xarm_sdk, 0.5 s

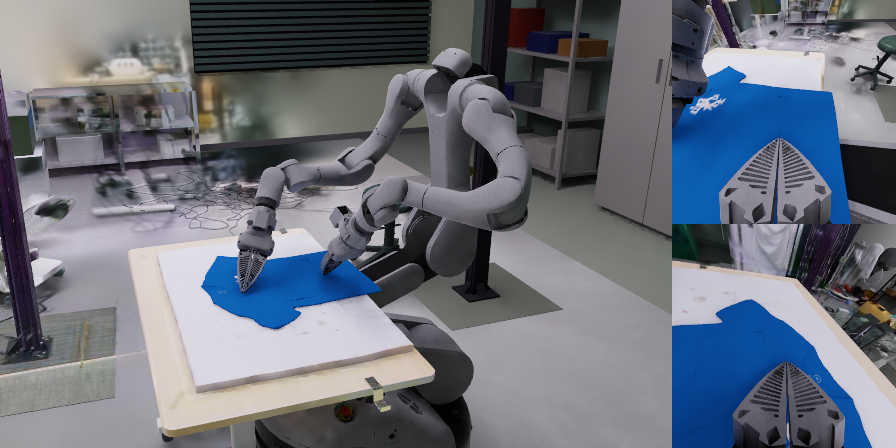R 625 39 35, 42 60 -68, 90 -34 26, 0. L 379 4 36, 23 -61 -76, -96 -27 -7, 0. Camera 961 1686 828, -32 -88 -34, -94 34 0
right.set_servo_cartesian([624.9, 39.4, 35.5, 159.2, -43.1, 83.7])
right.set_gripper_position(0)
left.set_servo_cartesian([379.4, 4.0, 35.7, -174.7, -40.4, -77.6])
left.set_gripper_position(0)

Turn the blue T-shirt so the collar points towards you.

right.set_servo_cartesian([625.4, 39.9, 34.0, 159.6, -43.0, 83.1])
left.set_servo_cartesian([380.0, 3.5, 34.4, -175.1, -40.2, -77.2])
